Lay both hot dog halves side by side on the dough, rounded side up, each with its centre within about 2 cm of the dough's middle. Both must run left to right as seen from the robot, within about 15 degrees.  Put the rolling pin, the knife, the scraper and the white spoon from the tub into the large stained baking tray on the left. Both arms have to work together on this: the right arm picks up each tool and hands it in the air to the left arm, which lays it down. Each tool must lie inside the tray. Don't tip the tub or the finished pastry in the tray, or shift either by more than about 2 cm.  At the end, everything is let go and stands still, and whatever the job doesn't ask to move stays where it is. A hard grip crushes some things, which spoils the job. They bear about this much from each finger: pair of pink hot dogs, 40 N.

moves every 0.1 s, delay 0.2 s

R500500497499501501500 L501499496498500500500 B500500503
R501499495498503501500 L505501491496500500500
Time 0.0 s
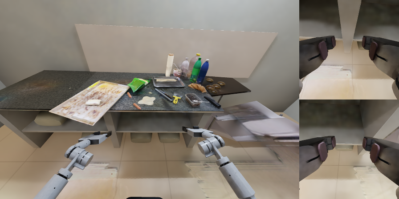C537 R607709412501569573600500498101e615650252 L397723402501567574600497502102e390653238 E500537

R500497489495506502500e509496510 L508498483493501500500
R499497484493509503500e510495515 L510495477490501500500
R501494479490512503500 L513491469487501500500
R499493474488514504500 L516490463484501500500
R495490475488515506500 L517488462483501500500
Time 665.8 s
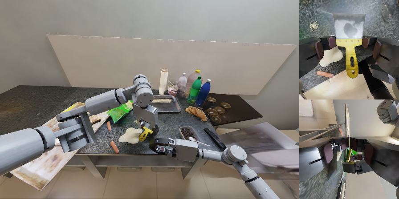C536 R508654335403508522494401509010e636644233 L505658366510598515582500443077e422581320 E500537

L473498494499499500508e488525496
L473499492499499500509
L471499493499499500509
L471499494499499500508
L470498495500499500508e483515497
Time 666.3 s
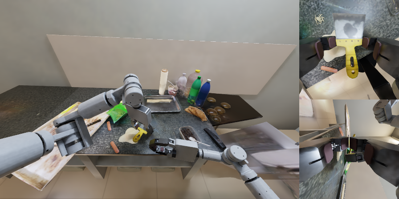C536 R508654335403508522494401509010e636644233 L492657363509598515583500444077e416588319 E500537

L470498495500500500508e484516496
L471500494499500500508
L467499496499499501508
L464499496499498501508
L459499497500498500509
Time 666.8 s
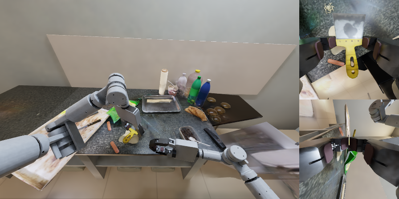C536 R508654335403508522494401509010e636644233 L476656361508599514584500445077e404594318 E500537

L455500497500498500509
L453501497499498500509e473514492
L453500497499499500508e474513491
L454500497499498500508
L453500498499498501509
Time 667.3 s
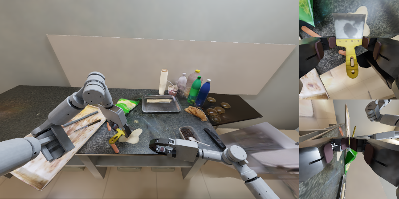C536 R508654335403508521494401509010e636644233 L453656359508599513585500448077e389599315 E500537

L454500498499498501509
L454500498500498500509
L453500497500498500509
L453500497499498501509
R500502500e503515502 L454501499500498500508
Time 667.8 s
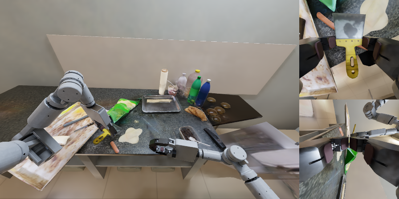C536 R507653335403508521494401509010e636646233 L429656357506599510587500451077e376604311 E500537

Re503515502 L453500499501498500508e500524495
R500497500e503514502 L453501498501498500509e529538497
R499495500e502505501 L461503496501498499509e550537495
R499493500e500496500 L460502496501498499508e532520492
R500491499e499489499 L463502495499498498508e491502489
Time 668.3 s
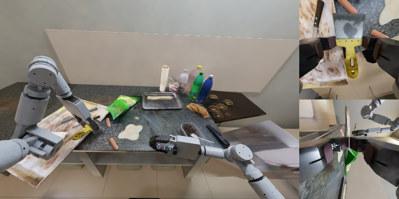C537 R504652338403508521494401509010e635649237 L399650361503599511588502453077e372609313 E500537

R500489500e499489499 L456499498499497500508e465493488
R500492500 L452498497500497501508
R500498500 L452499497500498500509
L452500498500498500509
L452500498500498500509
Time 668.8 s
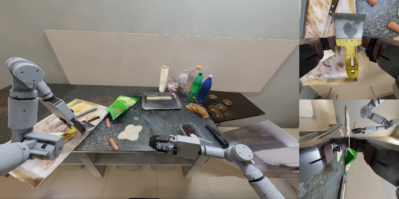C537 R504651338403508521494401509010e635649237 L377652359504599510590501456077e368613309 E500537

L453499497500498500509
L453499497500498500508
L453500497500498500507
L453501497500498500508
L454501497501498500508
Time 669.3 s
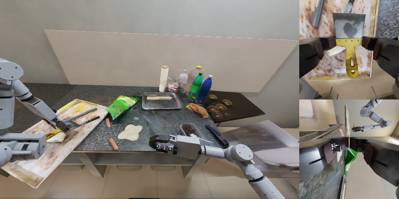C537 R504651338403508521494401509010e635649237 L353652358504599510591501458077e352610302 E500537

L456501497503498499508
L457502496505498498508
L457502495506497497508
L457503495506497497507
L458503496506498497507
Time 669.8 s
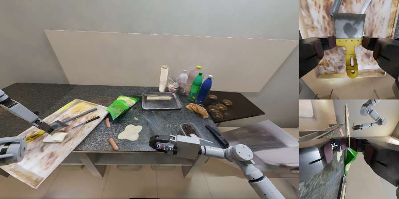C537 R504651338403508521494401509010e635649237 L330653357507598517592501461077e339609292 E500537

L458503496506498498508
L458503495506498498509
L458504495506498497508
L465509496505498497508
L473513496504498498508
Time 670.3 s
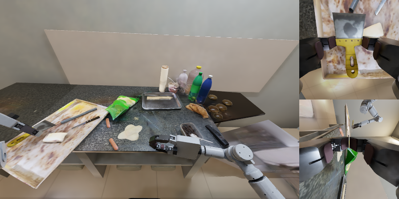C537 R504651338403508521494401509010e635649237 L308655356511595529593501463077e331610281 E500537

L486514497502499499508
L495513499500500500508
L499507500499500500507
L500502499500500500506
L500500500500500500507
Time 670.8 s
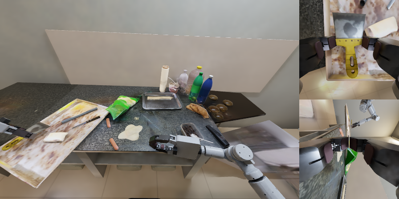C537 R504651338403508521494401509010e635649237 L301661355512594532593500464077e329611275 E500537

L500500500500500500508
L500499500500500500508
L500499500500500500507
L500499500500500500507
L499504500500500500508
L498507501500500500508
L498511501500500500507
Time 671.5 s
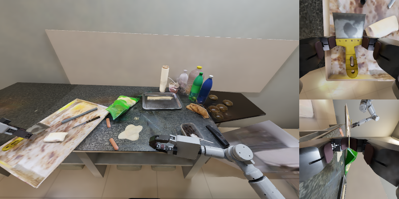C537 R504651338403508521494401509010e635649237 L301661355512594532593501464076e329612275 E500537

L497514501500500500506
L498513500500500500506
L499509500500500500507
L500507500500500500507
L500506500500500500507
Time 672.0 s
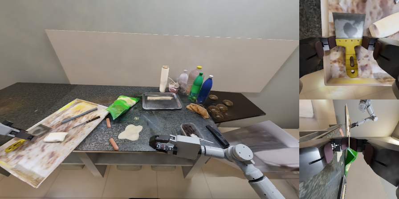C537 R504651338403508521494401509010e635649237 L300667355512594532593501464077e330614274 E500537

L501503500500500500508
L501501500500500500508
L500500500500500500508
L500499500500500500508
L500499500500500500507
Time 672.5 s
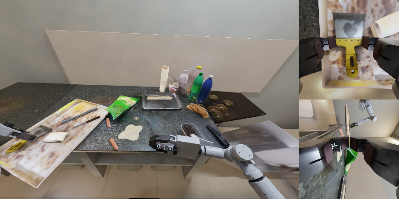C537 R504651338403508521494401509010e636649238 L300669355512594532593501464076e331615273 E500537

R502497499500499499540 L500499500500500500534
R505494499501498497540 L500500500500500500535
R511488499502496494540 L500500500500500500510
R515483499503494491540
R521477499505491487536
R526473499505489485517
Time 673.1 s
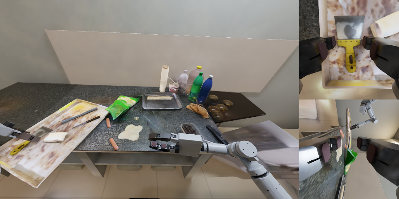C537 R508647338402515516486401507082e641645246 L300669355512594532593501464102e331615273 E500537

R529473502506489484505
R530476502506489484500
R533481503506489484500 L500496500
R534485505506489484500 L500493499
R535490506506489484500 L499487499
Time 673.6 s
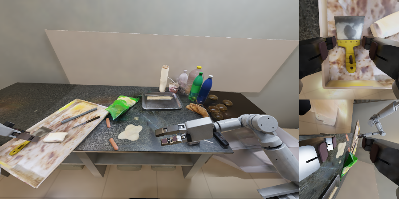C537 R523636336409542498458410492098e652629273 L300669355512594532593500464101e330614274 E500537

R536493506506489484500 L499481500
R537496506505489484500 L499478500
R537499507505489484500 L500477499
R537500507505489484500e483470534 L499476499498500500500
R538500506505489484500e479473531 L499475499497500501500
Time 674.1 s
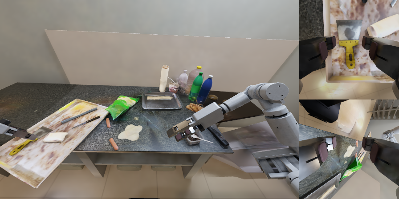C537 R543635338428568486436428474099e652609296 L300661355512594532593500464101e328609276 E500537

R535499505505488485500 L499470498495500502500
R536500505505489485500 L500467497493500503500
R537501505505489484500 L500469497494500503500
R538502505505489484500e431509529 L500473498495500502500
R530500503504488486500 L500481499497500501500
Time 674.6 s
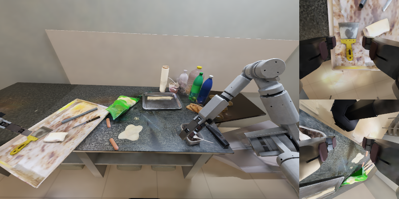C537 R566636340457588481424453454100e639596310 L300646353509597523593500464101e325597281 E500537

R529500502504488486500 L499487500498500501500
R526500501504487486500 L500494500
R537501504505489484500 L500497500
R530502503504489485500
R534502504504489485500
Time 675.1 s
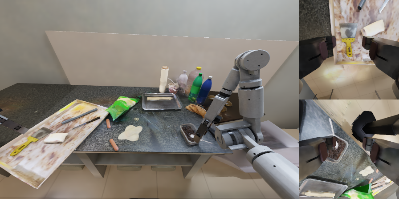C537 R585637341487598483427479435101e613597317 L301639353507598519593500464101e324589284 E500537

R531502503503491487500
R526502503503493489500
R518501502502495492500
R511500501502497495500e516496499
R505500500e514496500
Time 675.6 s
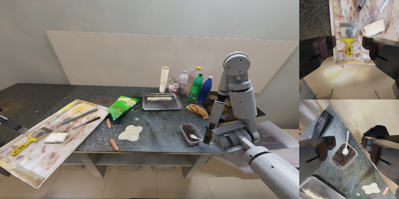C537 R599638343511599488435498424101e610596318 L301639353507598519593500464101e324589284 E500537

R504500500
hold
hold
R500499500499501501460 L506500500501501500500
R501499499499503502460 L512500501501502499500
R502500498500507505492 L527499504502505498500
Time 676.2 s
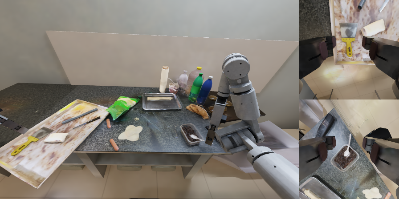C537 R601638343513598489436500423048e615596317 L301639353507598519593501463101e325590285 E500537

R502501497499509507482e522499496 L539499506502507497500
R504501495499513509516e530499494 L548500507503508496500
R507500494498516510500 L553499507503509495500
R506501494498518512500 L555499508503509495500
R506502493498519514500e536509485 L555499508503509495500
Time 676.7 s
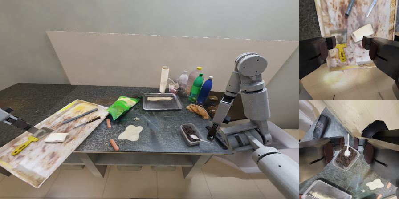C537 R602638341497599486423489437043e624597314 L322639355516596522588497452101e331596289 E500537

R506502493498519514500e543509480 L555499508504510495500
R509501492498519513500 L555499508504510495500
R507501492498519513500 L555499508503509496500
R506502493498519513500e539515469 L555499508503509496500
R506502493498519513500e544515463 L555499508503510495500
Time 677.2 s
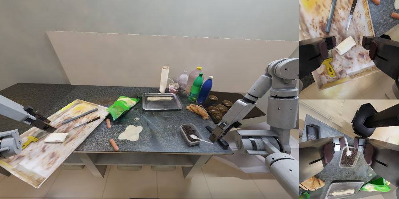C537 R605640337469594489411467468043e640604305 L350639359528593524578493438101e341604295 E500537

R511502492498520513500 L555499508503510495500e519511507
R508502492498519513500 L555499508504509495500e518511506
R507502492498519513500 L555500507503509495500
R507502492498519513500e523522453 L555500506503509496500
R507502492498519513500e521523449 L555499506503509496500
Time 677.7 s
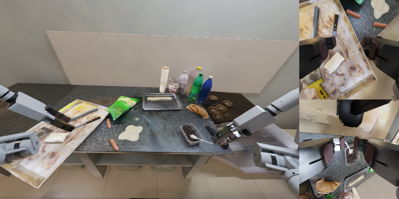C537 R607641334445584502416445500043e655614286 L379639363540589523565490425101e353610300 E500537

R508504491497519513500 L556500504503510495500
R506504492498519513500 L556500502503510495500
R505503494498519513500 L555501500503509495500
R504503495498518513500 L555502498503509495500
R502504496498516511500 L558501497504510495500e603499524
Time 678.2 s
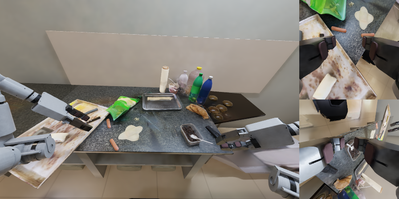C537 R610642330431569522437428528043e659627263 L408639365551584520551490414101e371615304 E500537

R501504497498513509500 L561498497504509494500e597493517
R500505498499508506500e492512473 L564497496503509493500
R500507499500505504500e494508478 L558499496503510495500
R497512504500503502500 L557501496503510495500
R493515509 L556502495503509495500
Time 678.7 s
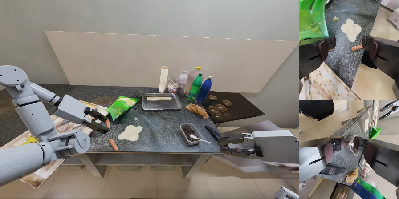C537 R611645329427559535455420541043e654637249 L437640363561578515534492406101e406616309 E500537

R490513510 L555503494503509496500e522510488
R490511510 L556501495503510496500e510513488
R491508510 L555503495503510495500e503514488
R492506509e499500500 L554504494502509495500
R492505510e500499499 L554503494502509496500
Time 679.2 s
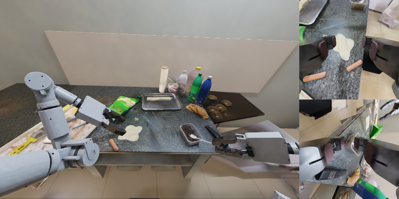C537 R607651334427559536456420541043e650640247 L466641361569571509517496402101e417620304 E500537

R492506509 L555502495503510496500e496510492
R493505509 L550502495503509496500e486511495
R492505510 L542506495502507497500
R493504509 L530503497501505498500
R494503507 L519501497500504499500e484503502
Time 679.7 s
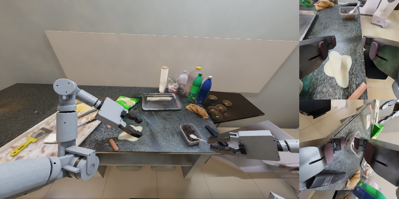C537 R603654339427559536456420541043e648641248 L493642359575566501501500400101e417625300 E500537

R497501504 L508500499e481504502
L499502499
hold
hold
hold
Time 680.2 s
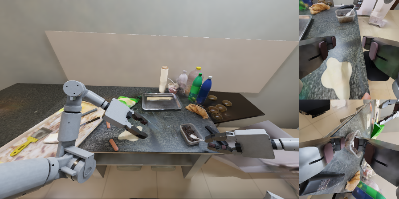C537 R601655341427559536456420541043e647641249 L498643358576565498497500400101e414626300 E500537

R500497502
R499493505
R499495503
R500498501
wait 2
R500499500499500500464
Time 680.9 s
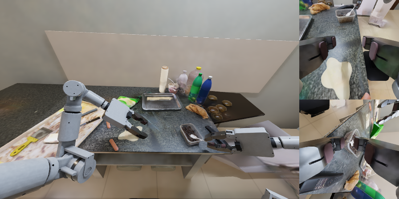C537 R601653342427558536456420541043e647641251 L498643358576565498497500400101e414626300 E500537

R500499500499500500464
hold
hold
R500500500500500500505
hold
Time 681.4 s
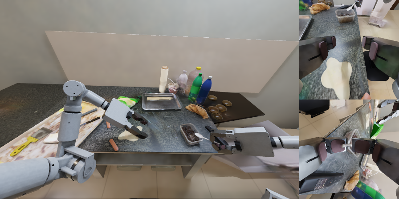C537 R601653342427558536456420541004e647640251 L498643358576565498497500400101e414626300 E500537

hold
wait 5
R500494500
R500488500
R500481500
R500476500
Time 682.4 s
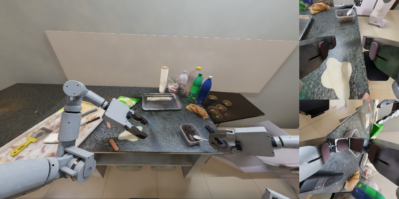C537 R601651342427558536457420542004e648640252 L498643358576565498497500400101e414626300 E500537

R496476502502499500500
R492478503503498499500
R484485504509491498500e503495507
R478490505516485496500e497499507
R467496506520481495500
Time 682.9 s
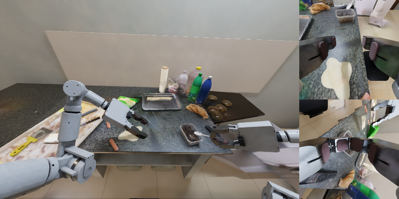C537 R597640343426557535453418533004e649637257 L498643358576565498497500400101e414626300 E500537

R458498509524478495500
R454499509525477495500
R454500509524477495500
R454502509524476495500
R455504509524476495500e484499518
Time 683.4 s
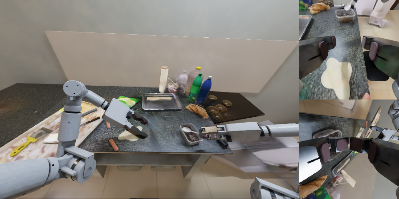C537 R577640347419552527442423475004e642639264 L498643358576565498497500400101e414626300 E500537

R455507508525476495500e484498517
R457511508525477494500
R457514508524477494500
R457515508524476495500
R458517508524476495500
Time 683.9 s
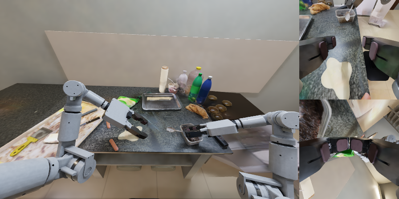C537 R554645352416552514459454421004e632638274 L498643358576565498497500400101e414626300 E500537

R459518508524477495500
R465515506521481495500
R470513505517484496500
R480509503511489497500
R488505502507493498500
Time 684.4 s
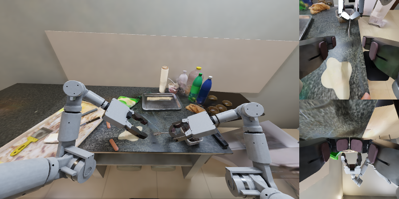C537 R535654356417556503492495400004e624636283 L498643358576565498497500400101e414626300 E500537

R494501501503497499500
R498500500
hold
hold
L503504500501498499460
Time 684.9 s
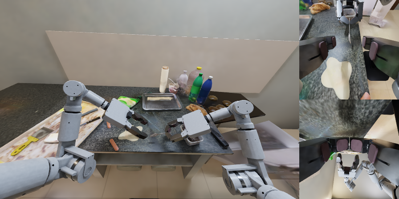C537 R532655357418557502498500400004e622635285 L498643358576565498497500400101e414627299 E500537

L506508499501497499460
L514517496500495498496e486522480
L521523495500492497492e482529471
L517527494499494498500
L516520495499497498500
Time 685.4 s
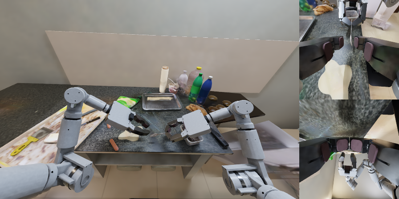C537 R532655357418557502498500400004e622635285 L504649358578562505506501400053e411632294 E500537

L516515498e486508492
L516514499e479504499
L510514500
L509509500
L506504500e492499502
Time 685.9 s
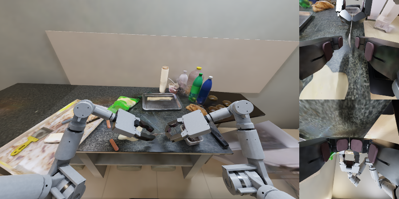C537 R532655357418557502498500400004e622635285 L512656357579561507508501400048e406638287 E500537

L502501500e490499503
L498501500
hold
hold
hold
